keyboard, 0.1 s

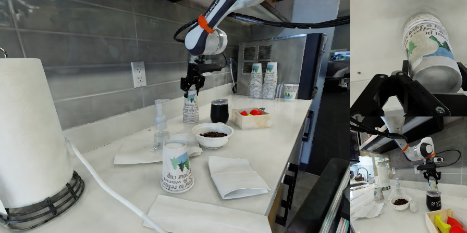R 74 160 876, -14 97 21, -82 0 -58, 66. Camera 302, -2 30 96, 100 6 0

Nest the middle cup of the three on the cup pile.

-
